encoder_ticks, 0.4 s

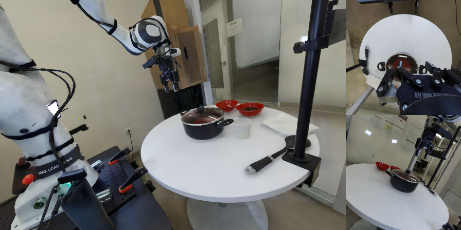R joints -7 2 12 -127 -5 125 11, 516 37 292, -7 -7 -99, 2 100 -7, 78. Camera 128 -522 399, 51 80 -33, 77 -59 -23
1973,2076,2186,607,1986,3475,2168,78

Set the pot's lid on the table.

1951,2222,2163,723,1971,3529,2121,78
